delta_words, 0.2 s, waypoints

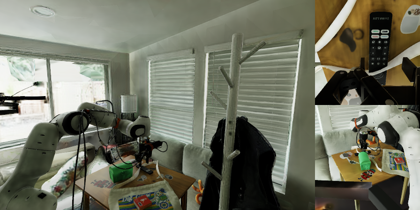R -94 557 1089, -2 100 4, -70 2 -72, 62. Camera 609, 0 13 99, 100 0 0

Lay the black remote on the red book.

R right 3 down 15 away 4 tipnear 2 tipright 1 close 1
